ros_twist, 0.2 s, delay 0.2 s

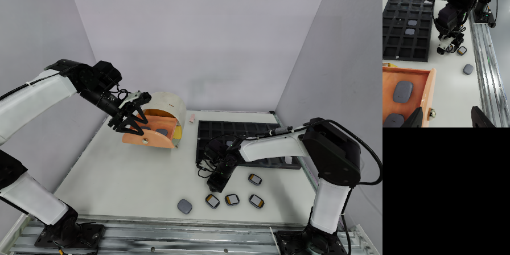R 213 -107 20, 9 16 -98, -85 52 1, 66. L 244 170 307, -3 -71 -70, -100 1 3, 58. Camera -174 2 672, 75 1 -66, 2 -100 2

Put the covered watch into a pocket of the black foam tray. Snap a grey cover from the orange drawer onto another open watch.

right_twist: {linear: {x: -0.001, y: 0.001, z: 0.059}, angular: {x: 0.00, y: 0.00, z: 0.00}}
right_gripper: {position: 0.067}
left_twist: {linear: {x: 0.096, y: 0.063, z: -0.010}, angular: {x: -0.05, y: 0.01, z: 0.11}}
left_gripper: {position: 0.058}
